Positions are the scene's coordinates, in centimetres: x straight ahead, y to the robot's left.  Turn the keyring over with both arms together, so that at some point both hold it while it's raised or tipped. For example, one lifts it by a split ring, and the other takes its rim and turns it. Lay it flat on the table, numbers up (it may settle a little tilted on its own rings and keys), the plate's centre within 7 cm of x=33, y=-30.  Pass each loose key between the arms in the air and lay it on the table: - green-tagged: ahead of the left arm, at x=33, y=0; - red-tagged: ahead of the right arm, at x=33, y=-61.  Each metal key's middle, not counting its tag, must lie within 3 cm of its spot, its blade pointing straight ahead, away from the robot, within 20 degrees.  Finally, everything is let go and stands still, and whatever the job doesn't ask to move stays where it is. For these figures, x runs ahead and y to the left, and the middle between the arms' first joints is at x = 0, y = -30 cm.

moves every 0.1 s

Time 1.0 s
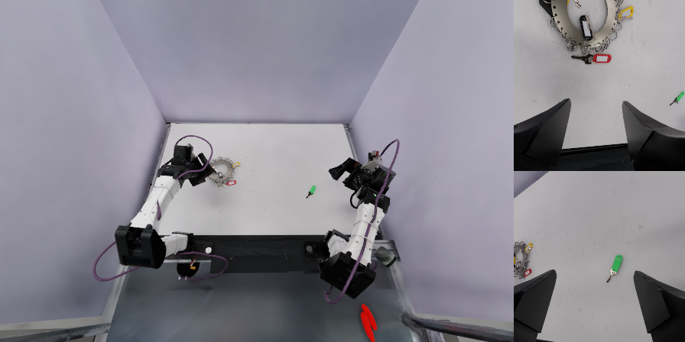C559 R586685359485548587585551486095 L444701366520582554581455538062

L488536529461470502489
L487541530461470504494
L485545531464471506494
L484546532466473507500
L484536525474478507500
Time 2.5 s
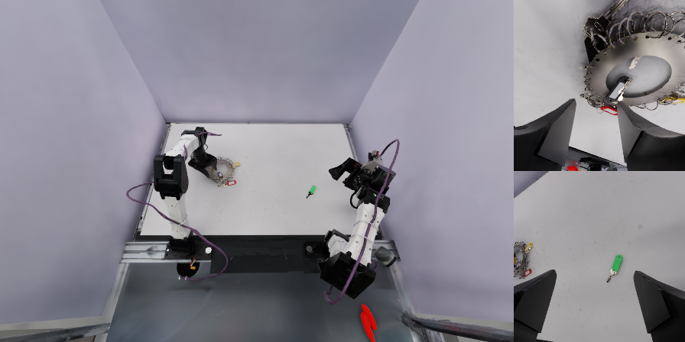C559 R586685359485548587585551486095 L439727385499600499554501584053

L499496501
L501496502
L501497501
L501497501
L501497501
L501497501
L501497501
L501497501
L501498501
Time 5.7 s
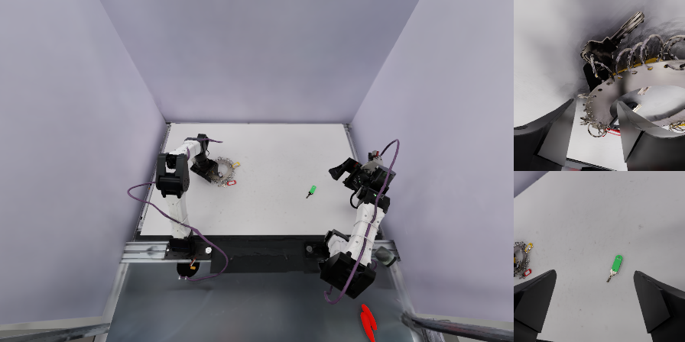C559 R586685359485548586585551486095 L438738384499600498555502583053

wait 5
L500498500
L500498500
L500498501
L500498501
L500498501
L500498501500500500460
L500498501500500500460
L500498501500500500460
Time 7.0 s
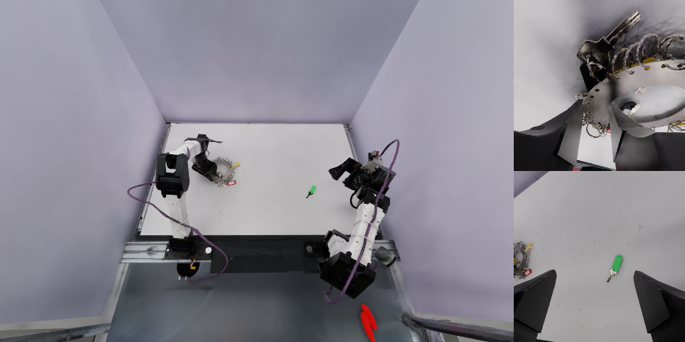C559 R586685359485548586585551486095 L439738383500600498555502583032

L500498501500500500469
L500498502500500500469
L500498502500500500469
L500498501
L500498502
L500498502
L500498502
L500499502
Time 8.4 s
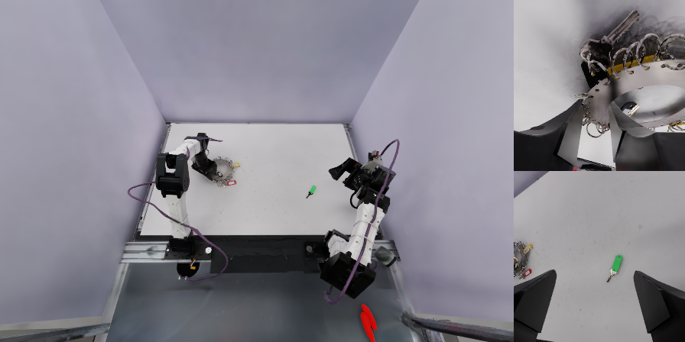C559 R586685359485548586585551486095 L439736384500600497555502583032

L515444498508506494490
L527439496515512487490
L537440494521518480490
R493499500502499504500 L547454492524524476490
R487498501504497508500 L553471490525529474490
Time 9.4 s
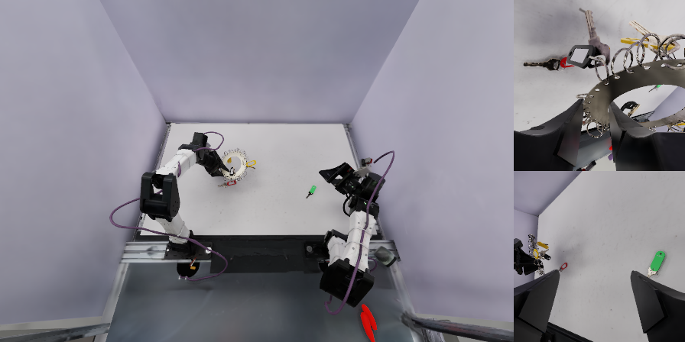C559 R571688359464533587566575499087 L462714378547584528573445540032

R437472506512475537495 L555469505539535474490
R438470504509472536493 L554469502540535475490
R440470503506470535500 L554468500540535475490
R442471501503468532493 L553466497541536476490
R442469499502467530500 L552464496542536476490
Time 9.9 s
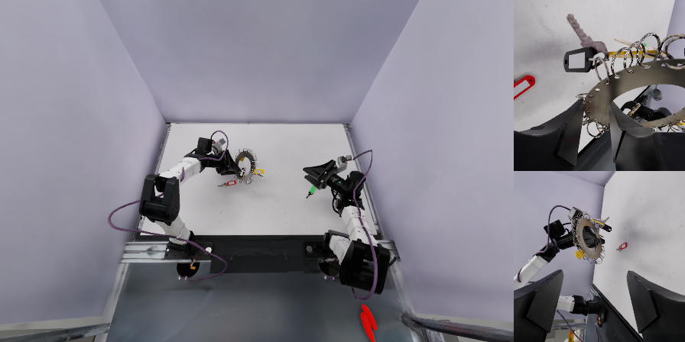C559 R549685362429509570524596512077 L477709378574558532564423492032

R443467496501466526493 L551464494543536476490
R443466493500465524500 L549468492542536477490
R446467491499465520494 L547473490541536478490
R448464493499465518500 L545477488540536480490
R459465493501471514500 L539481487536532482490
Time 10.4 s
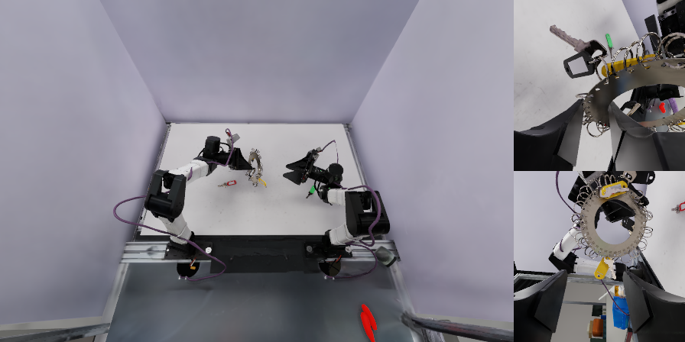C559 R527682363407493536492600501069 L493701378594529519535426442032

R469471492501476510500 L533480487533529484490
R480477491502483506500 L525480489528523486490
R485482493502487504500 L520480492524519488490
R490487496502491503500 L514482494519513491490
R494491498501495502500 L510486495514510493490
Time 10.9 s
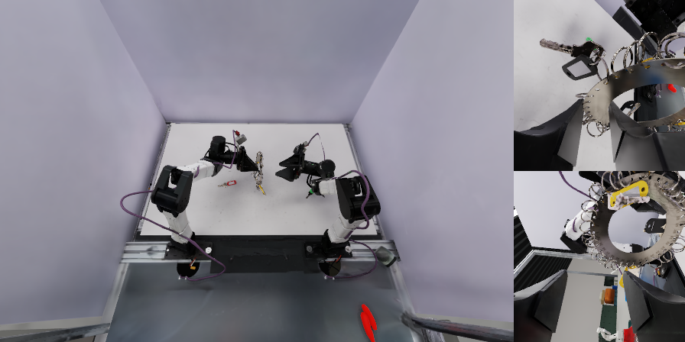C559 R520677361402486517486599497069 L500698376598516506515438423032

R496494499502497501500 L507489495510508495490
R497493499503498501500 L506491496508507495490
R497494499503498501500 L506493496507506496490
R497494500503499501500 L506494496506505496490
R497495500 L505495496505505497490
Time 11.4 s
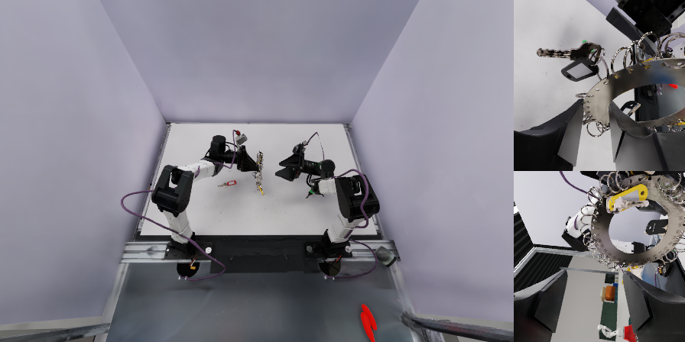C559 R520676361402485515485599498069 L501697375599514503510442419032

R498498501 L504495498505503497490
L502497499503502498490
L501498501
hold
hold
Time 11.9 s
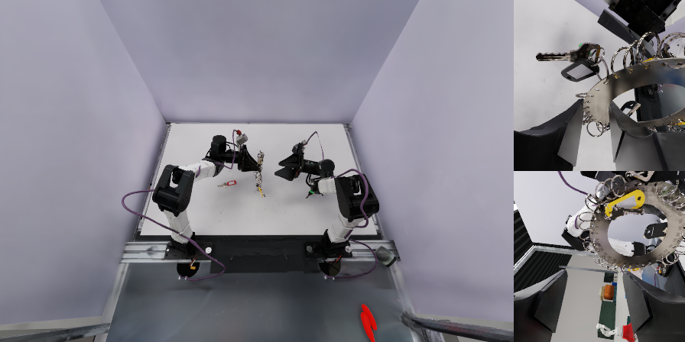C559 R519675361402485515485599499069 L502695375599511500506445416032

hold
hold
hold
hold
hold
hold
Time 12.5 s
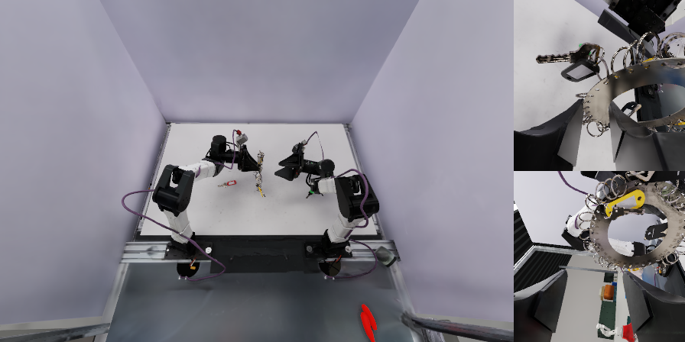C559 R519675361402485515485599499069 L502695375599511500506445416032

hold
hold
hold
hold
hold
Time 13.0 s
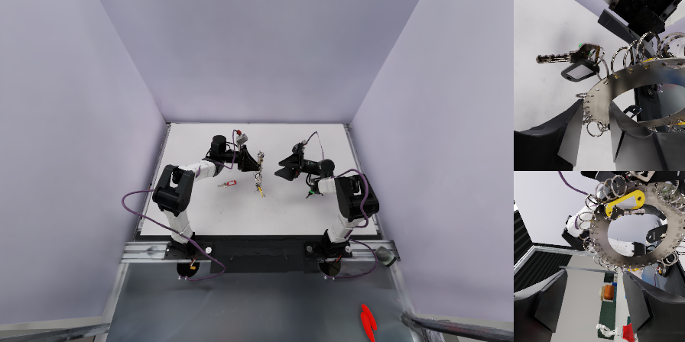C559 R519675361402485515485599499069 L502695375599511500506445417032

hold
hold
hold
hold
hold
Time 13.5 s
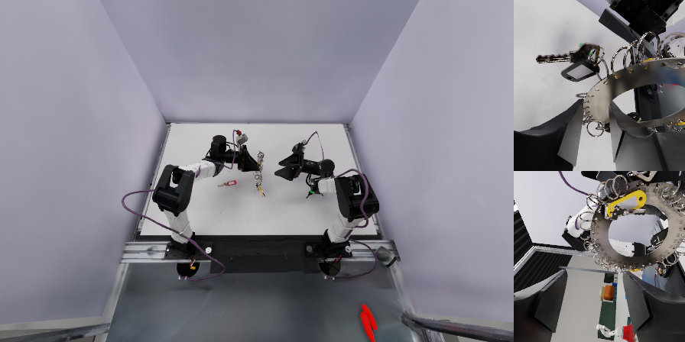C559 R519675361402485515485599499069 L502696375599511501507444417032

hold
hold
hold
hold
hold
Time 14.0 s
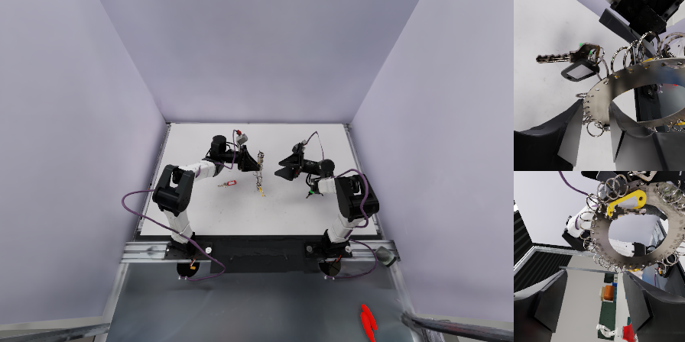C559 R519675361402485515485599499069 L502696375599511501507444417032

R488502504496496497500
R477503508492493494500
R466498508496490494495
R461496506501490494495
R464498503503492495500
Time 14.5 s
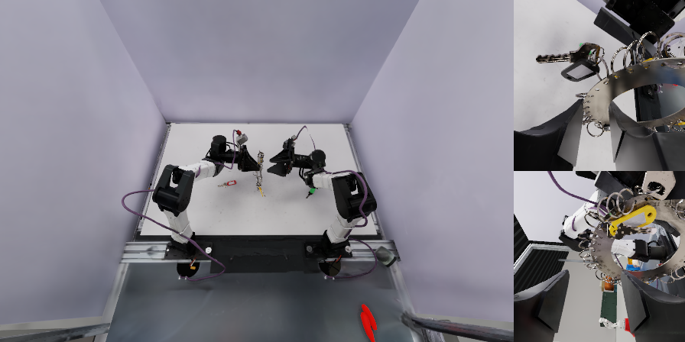C559 R509673363401489506489599496065 L502696375599511501507444417032

R468500502503496496500
R473501502503498498500
R475500502
R483500502
R491500502
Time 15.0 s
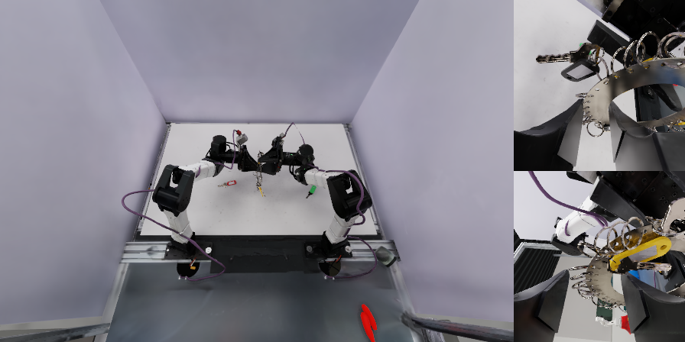C559 R499673363400491502491600498065 L502696375599511501507444417032

R498499501
hold
hold
R500498500
R500498499
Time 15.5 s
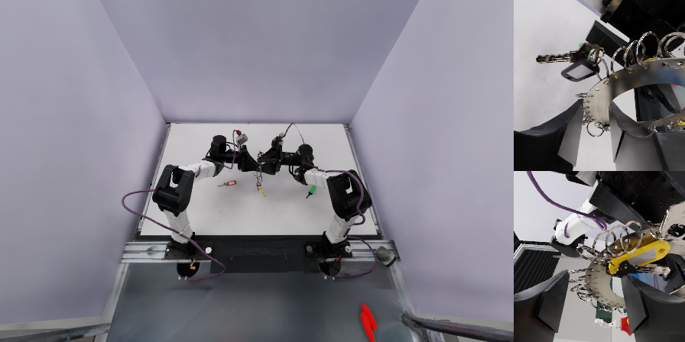C559 R499673364400492503492600498065 L502696375599511501507444417032

hold
hold
hold
R500499499501500500460
R500499499501500500460
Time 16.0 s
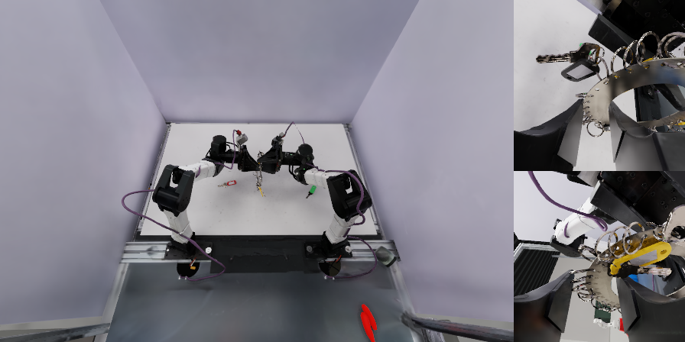C559 R498673364400492503492600499047 L502696375599511501507445417032

R500499499501500500460
R501500500501500500460
R501500500501500500460
R501500500501500500460
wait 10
L499500499499500500517
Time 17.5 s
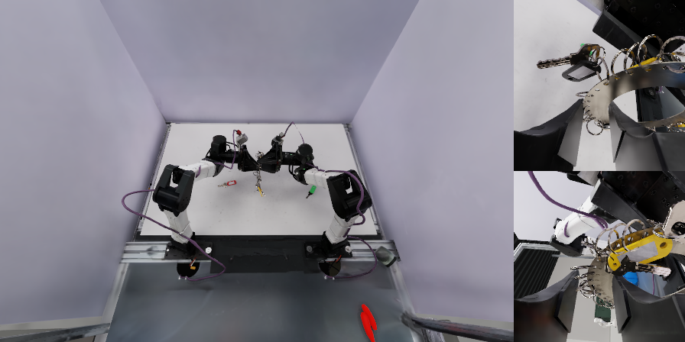C559 R498673364400492503492600499041 L502696375599511501507445417032

L499500499499500500517
L499500499499500500516
R500499500499500500466
R500498500498501500479 L499501501503500501500
R500498500497501500478 L499501501504500501500
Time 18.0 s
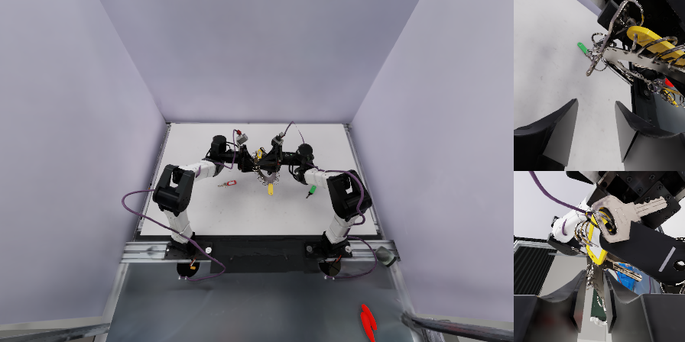C559 R498673363400492502492600502023 L502696375599511500507441419047

R500498500497501500478 L499501501504500500500
R500498500 L486498502504500500500
R500498500 L473495502504499500500
R508509499498502494490 L451494499508495503500
R515521498499503486490 L432492497513489506500
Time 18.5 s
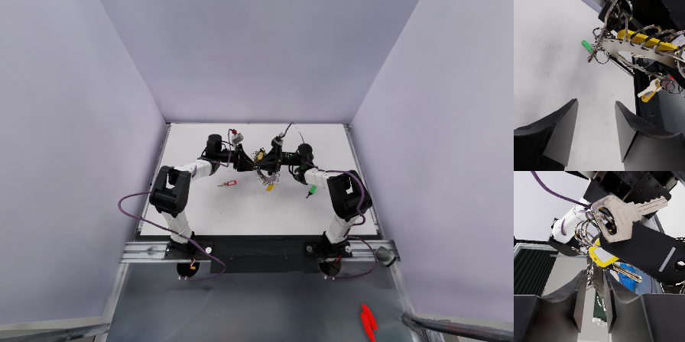C559 R499674363400494503494600499023 L494694376599513504510446416047

R522532495499504480490 L421495492518484511500
R526540493500503475490 L419499488522481514500
R526551491498502472490 L420506488523479516500
R525558491497502469490 L420513489522476518500
R522561491498501465490 L426515493519477517500
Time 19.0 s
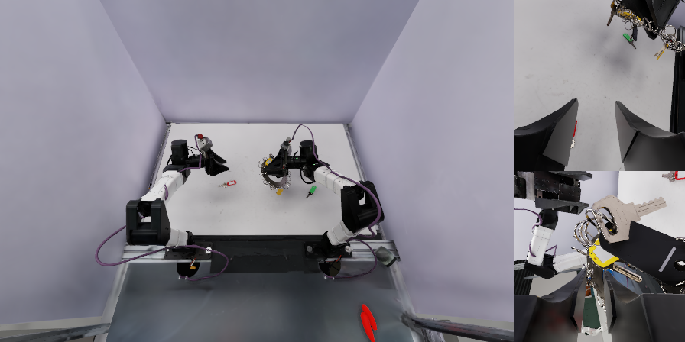C559 R507687363404524511524597496023 L463687373592520535539478411047

R519562490499501462490 L433515495517479516500
R508558492499499461490 L451515497512484513500
R498558495499498461490 L465516498508488510500
R482556498498496463490 L481516498503493506500
R475555503497497465490 L489515499500496504500
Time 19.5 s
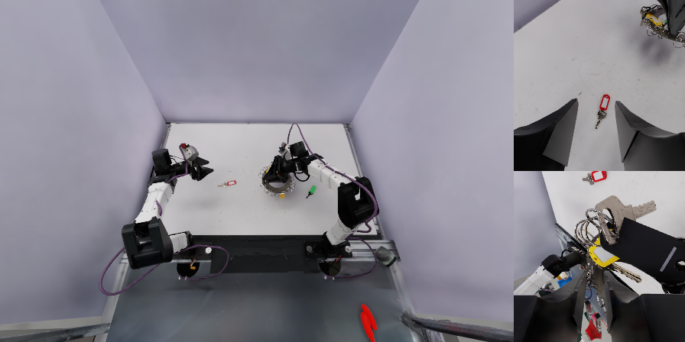C559 R507706363424564512564577495023 L448687371582522553554499416047

R475551510497498467490 L493514500498497502500
R477546516498499468490 L495513500497497502500
R480542519498500469490 L495513500496497501500
R482541518497500469490 L495513500496497501500
R486540514496500469490 L496511500496498500500
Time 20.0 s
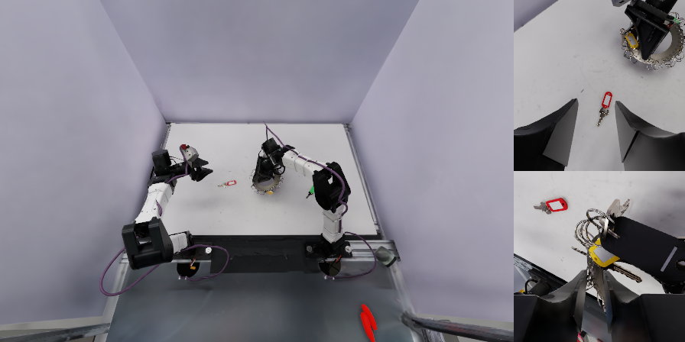C559 R496720370449585511586551496023 L447689371581524554555500417047

R490540511495500469490 L497509500497498500500
R495539506495500469490 L498506500
R498538502494501469490 L499504500
R501536498494501471490
R503534495494501472490
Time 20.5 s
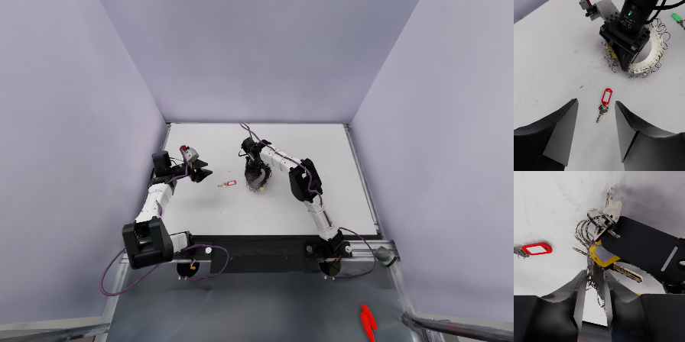C559 R489732378478597511597522496023 L446691371580525555557498418047

R508525491494501478490
R511516488494501484490
R513510486494501489490
R511507487494500493490
R507507489495500495490
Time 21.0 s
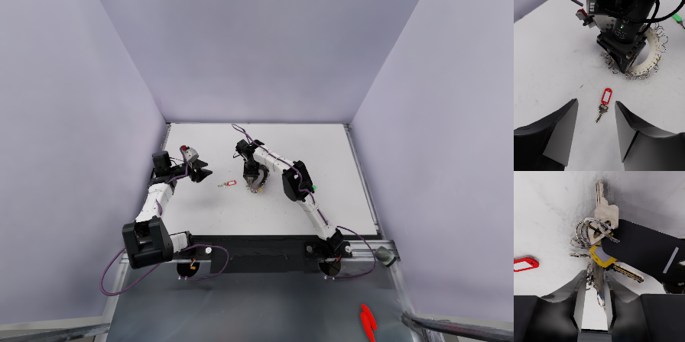C559 R490736378493599509600507495023 L446691371580525554557498418047

R505507491496500496490
R503507493497500496490
R502507494497500497490
R501506495498499498490
R501504495
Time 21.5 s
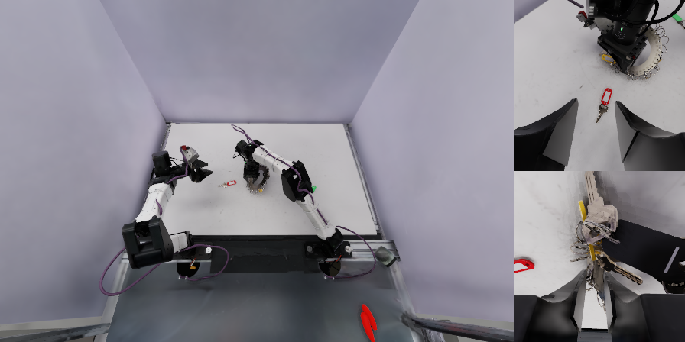C559 R490737377495600507600505495023 L446691371580525555557498418047

R501504495
R501504496
R501504496
R501504496
R501504496
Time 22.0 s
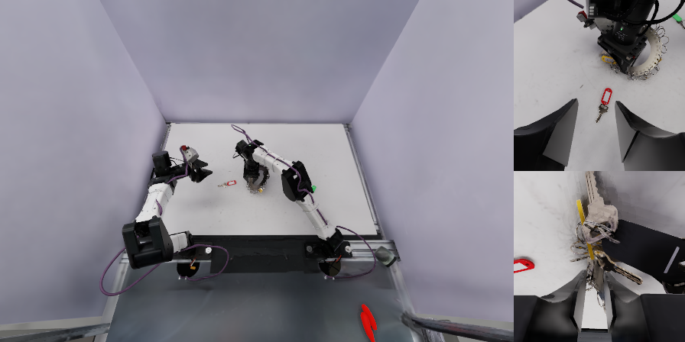C559 R490737377496600507600505495023 L446691371580525555557498418047

R501504496
R501504496
R501504496
R501504496
R501504496
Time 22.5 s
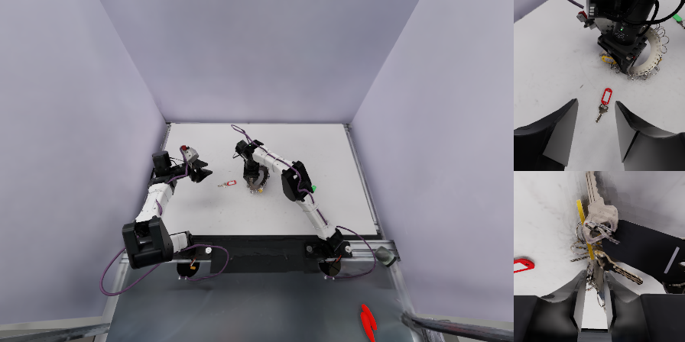C559 R490737377495600508600505495023 L446691371580525555557498418047

R501504496
R501504496
R501504496
R501504497
R501504496
R501502491498500502490
R501500486498500504490
R500499481498500510490
R499498481498500514490
R496498485499500519490
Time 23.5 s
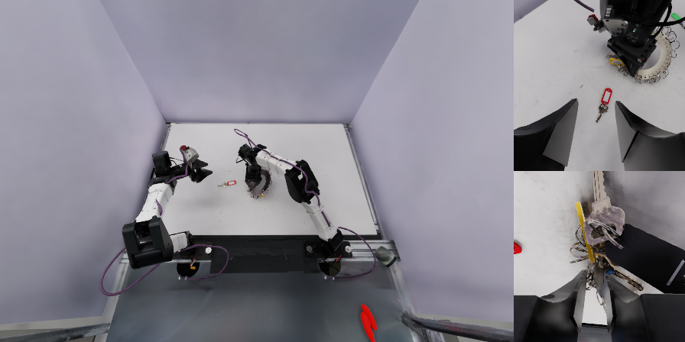C559 R492737371490599505599510496023 L446691371580525555557498418047

R493497492500501523490
R490496499502501526490
R490496504503502528490
R489495507503502529490
R489494506503502528490
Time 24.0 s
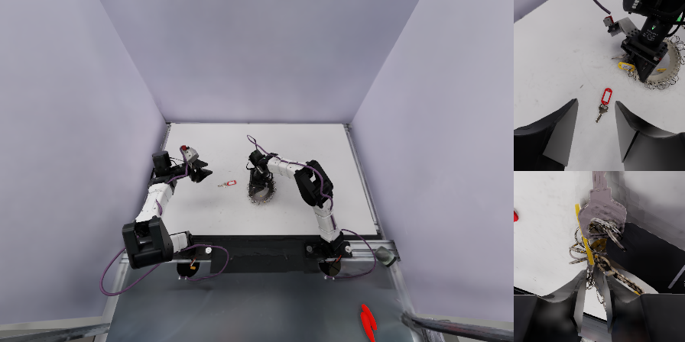C559 R492738363463593502593537494023 L446691371580525555557498418047

R489493507503502527490
R489494504503501525490
R490495504502500519490
R490496505502500513490
R491496506502500508490
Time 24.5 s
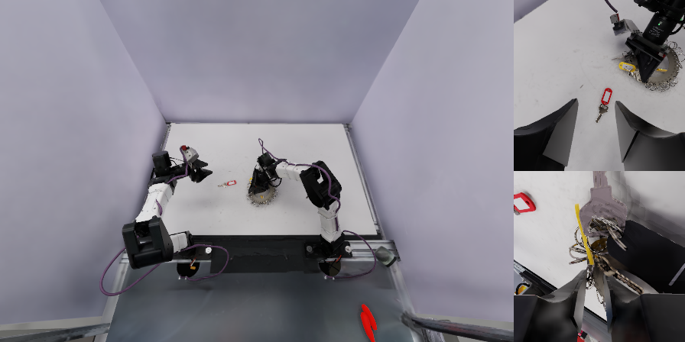C559 R490737362445584504583555493023 L446691371580525555557498418047

R494497507502500505490
R495497507502500504490
R496497507502500504490
R496497507502500504490
R497497507502500503490
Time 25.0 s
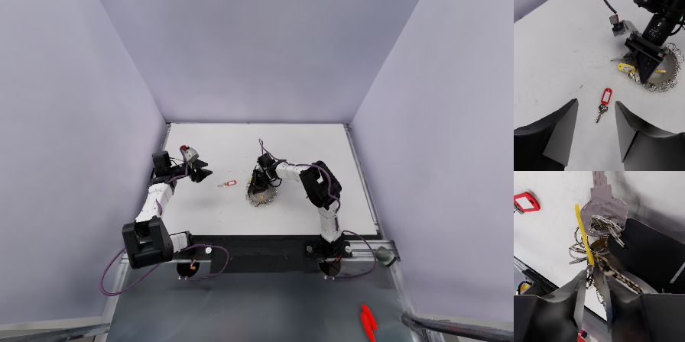C559 R490737362443582504582557493023 L446691371580525554557498418047

R498497507
R499497506
R500497505
R500497505
R500498504
R499497503
R499497503
R499498503
R499498503
R499498503
R499498503
R499498503
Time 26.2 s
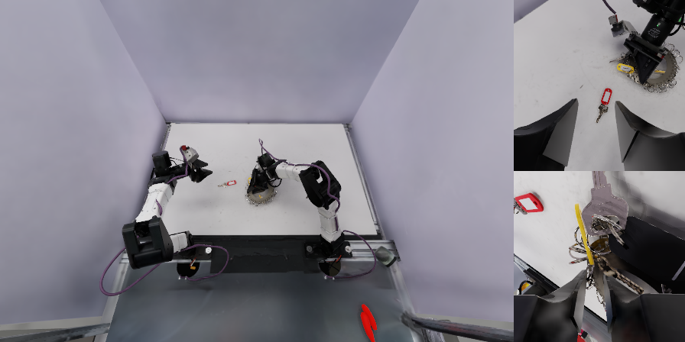C559 R489737363442581504581558494023 L446691371580525554557498418047

R500498503
R500498502
R500498501
R500498501
R500498501
R500498501
R500498501
R500498501
hold
R500498500
hold
R499498500
hold
R499497499
R498496499
R498495499500500501514
R497494499500500501507
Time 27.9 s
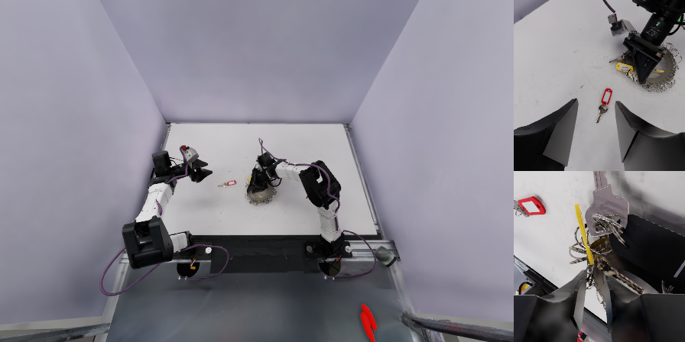C559 R489737364442581505581558495023 L446691371580525554557498418047

R497493499499500500521
R499494497499500500512
R504484496499500499510
R511476493
R520463492501496497500
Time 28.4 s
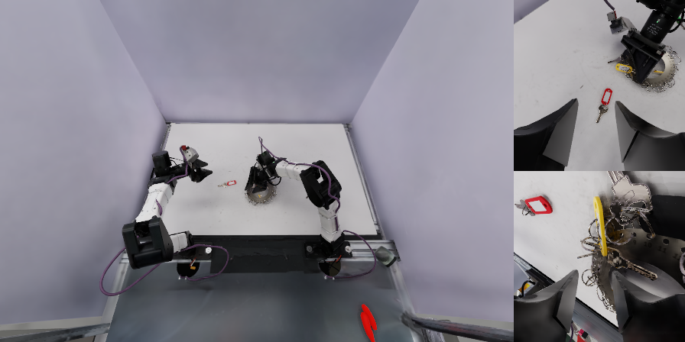C559 R489734364442582504581558494043 L446691371580525554557498418047

R526451494506492497500
R531456493514480492500
R535469490519470487500
R538486486522461482500
R542496484522457479500
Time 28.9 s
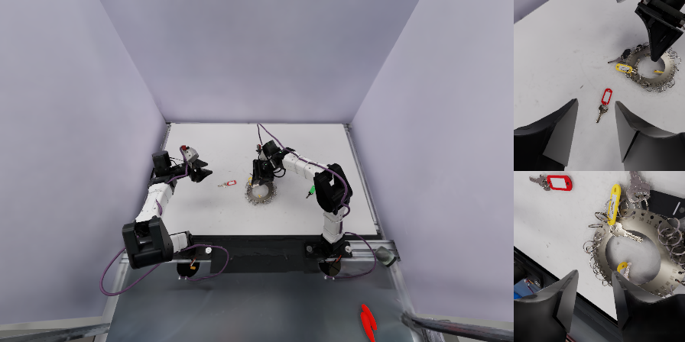C559 R496720366446583508583552522043 L446691371580525554557498418047

R543497483522454478495
R543492485522453479495
R542488487521451480494
R541487486520449481500
R542489486518447481500
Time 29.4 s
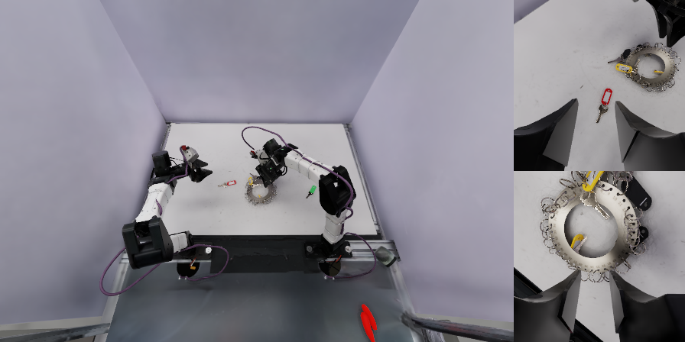C559 R512718364463593507562519576037 L446691371580525554557498418047

R543492485516447481500
R547496484513446481500
R550501483511445480500
R556509480508445479500
R561514480505445479500
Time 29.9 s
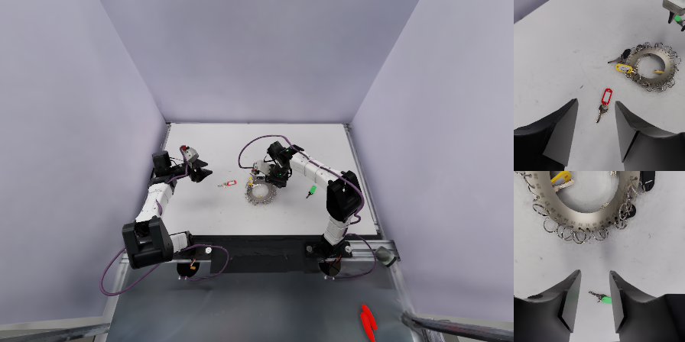C559 R526717362477597506506496600037 L446691371580525554557498418047

R568519481503445480500
R574522483502445481500
R577528483501447482495
R575532483500449484500
R560529486499457487500
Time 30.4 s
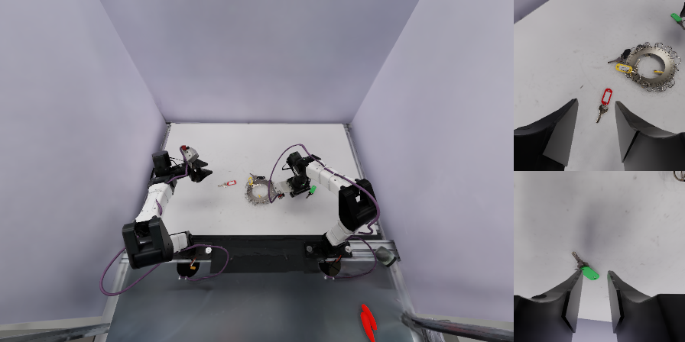C559 R553725357494600501451497587032 L446691371580525554557498418047

R545525490499464490500
R524515493499475493500
R512510492498483495500
R506506490497490497500
R505505487496495497500
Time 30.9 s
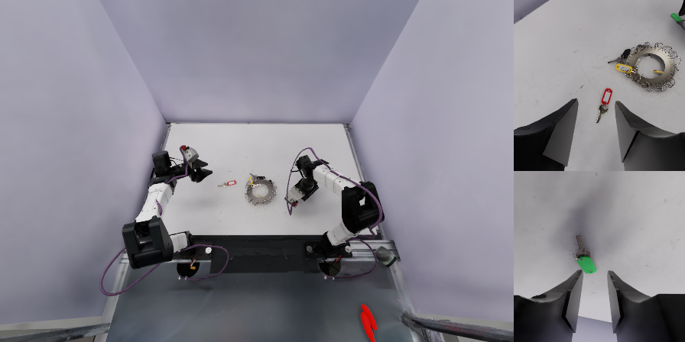C559 R560729359499600503431497572032 L446691371580525554557498418047

R505506485496497497500
R505506484495498497500
R505505486496499498500
R503503490496500498500
R502502492497500499500
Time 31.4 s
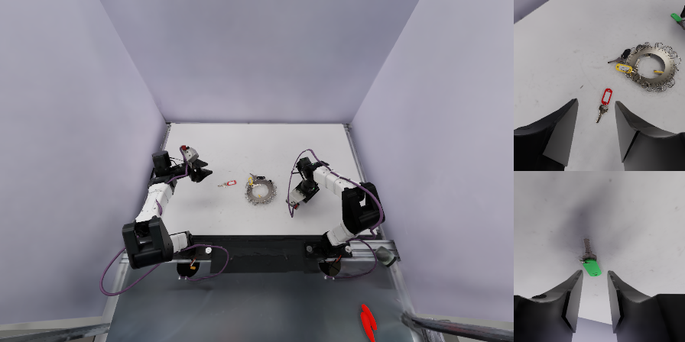C559 R562730357500600501430499571032 L446691371580525554557498418047

R502501494
R501501496
R500500497
hold
hold
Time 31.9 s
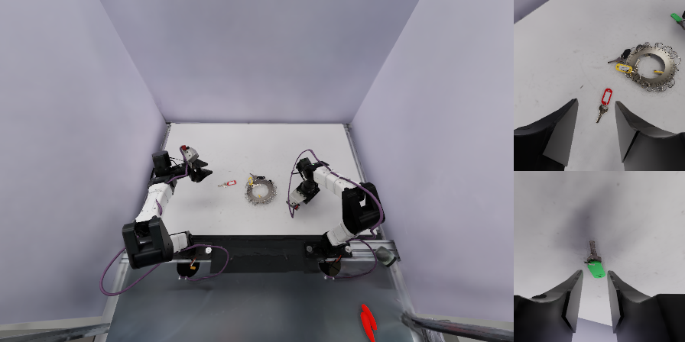C559 R562730356501600499430502571032 L446691371580525554557498418047

hold
hold
R499509501502500501500
R498517502503500501500
R499523501
R498523504503500501500
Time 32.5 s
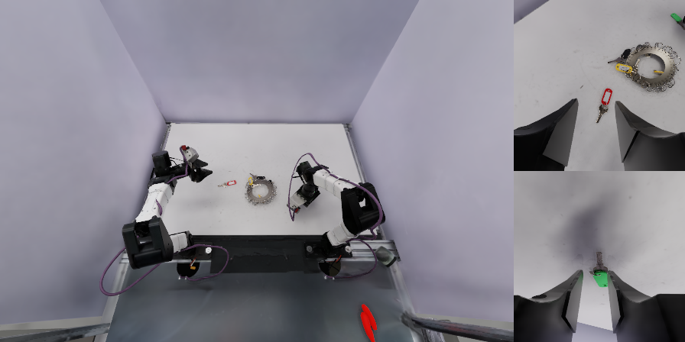C559 R563734353501600498430502571032 L446691371580525554557498418047

R497519507
R496517508
R496515508
R497514507
R498514505500500500500
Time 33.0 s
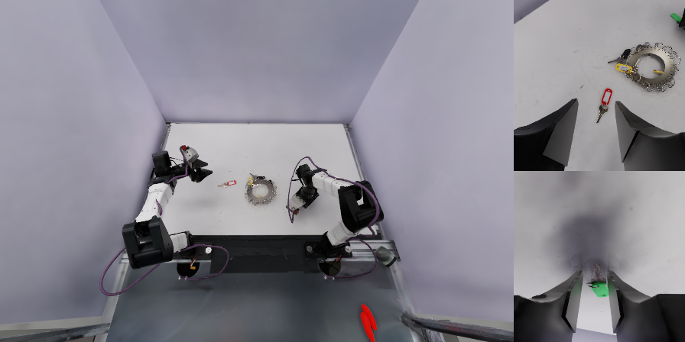C559 R563739354501600500430501571032 L446691371580525554557498418047

R499514502
R499512502
R499510502
R499510501
R500510500
R500510500
R500510500
R500510500
R500510500
R500510500
R500510500
R500510500
R500510500
R500510500
R500506500
R500502500
R500502500499500500468
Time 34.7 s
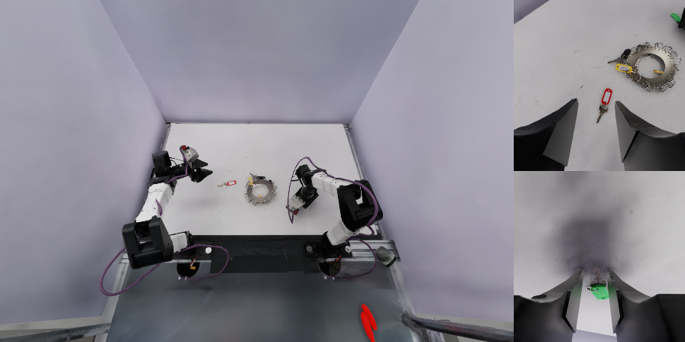C559 R563740354501600500430501571026 L446691371580525554557498418047

R499502502499500500468
R499502502499500500481
R499502502499500500492
R499502502499500500492
R499502502499500500492
R499502502
R499501502
R499501502
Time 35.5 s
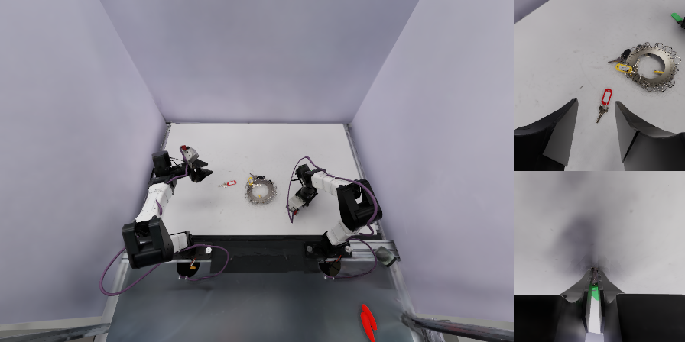C559 R563740354501600499430502571009 L446691371580525554557498418047

R499501501
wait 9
R498486502503503502492
R498471502505505503492
R490449503509510508492
R484428504512515513492
